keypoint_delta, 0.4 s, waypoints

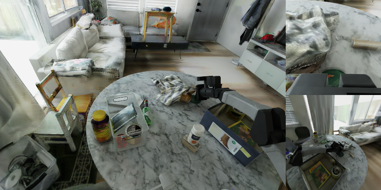R 396 585 720, -17 58 80, 98 0 21, 0. Camera 604, 4 63 78, 100 -6 0

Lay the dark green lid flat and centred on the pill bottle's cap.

R500484475504531474504531474
